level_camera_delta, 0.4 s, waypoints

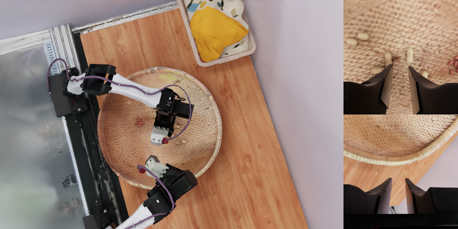R 66 1268 -21, 16 88 44, 51 -46 73, 23. L -4 1438 173, -8 85 -52, -98 3 21, 27. Camera 1493, 2 99 16, 100 -2 0

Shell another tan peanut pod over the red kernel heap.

R500500500500500500500 L488497500495500507501
